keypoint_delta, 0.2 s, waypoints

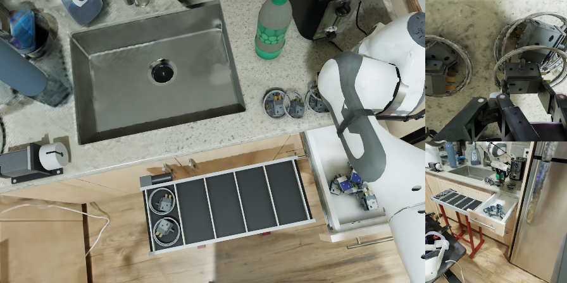R 275 782 370, -14 97 19, -98 -11 -16, 40. Camera 850, -6 97 26, 100 6 0

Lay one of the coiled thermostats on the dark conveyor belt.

R500477498462497492539506505
